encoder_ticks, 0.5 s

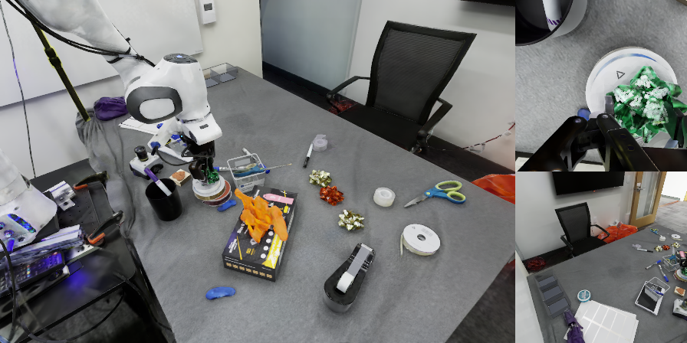R joints -31 19 9 -139 -9 158 32, 458 -167 81, -1 0 -100, 73 68 0, 48. Camera 255 -751 616, 41 63 -66, 81 -59 -5
1698,2265,2154,467,1947,3844,2407,48

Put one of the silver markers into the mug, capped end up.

1698,2266,2154,467,1946,3848,2407,88
